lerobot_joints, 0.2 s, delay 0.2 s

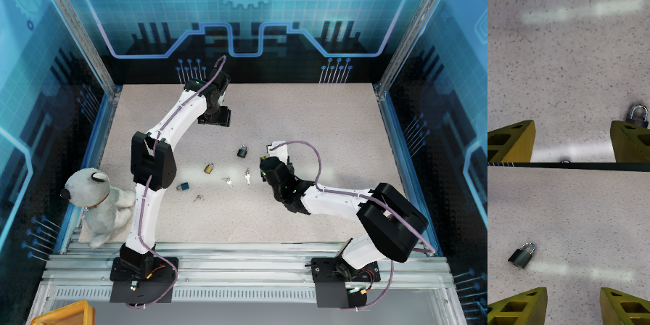R joints 47 85 37 13 36 21, 328 -92 119, 88 9 -46, 11 -99 2, 34. L joints -25 131 126 -66 -6 -17, 478 102 122, 33 -3 -94, -12 -99 -1, 52. Camera -177 -7 949, 51 1 -86, 0 -100 -1
{"right_j1.pos": 47.2, "right_j2.pos": 84.8, "right_j3.pos": 37.3, "right_j4.pos": 12.9, "right_j5.pos": 36.4, "right_j6.pos": 21.0, "right_grip.pos": 37, "left_j1.pos": -24.5, "left_j2.pos": 131.3, "left_j3.pos": 125.7, "left_j4.pos": -65.8, "left_j5.pos": -5.7, "left_j6.pos": -17.5, "left_grip.pos": 56}

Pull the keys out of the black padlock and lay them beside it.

{"right_j1.pos": 47.2, "right_j2.pos": 84.8, "right_j3.pos": 37.3, "right_j4.pos": 12.9, "right_j5.pos": 36.4, "right_j6.pos": 21.0, "right_grip.pos": 37, "left_j1.pos": -24.2, "left_j2.pos": 131.2, "left_j3.pos": 125.5, "left_j4.pos": -65.7, "left_j5.pos": -5.1, "left_j6.pos": -17.4, "left_grip.pos": 56}
